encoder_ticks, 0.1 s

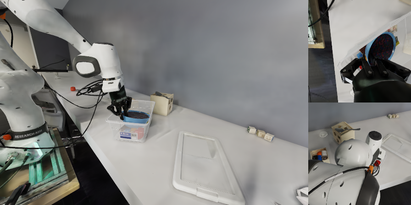R joints -26 -19 -12 -157 9 148 39, 351 -247 98, 22 1 -98, 97 12 22, 26. Camera 63 -749 370, 67 67 -32, 71 -70 5
1748,1830,1910,266,2149,3735,2486,26

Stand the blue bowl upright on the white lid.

1758,1840,1898,270,2172,3739,2456,26
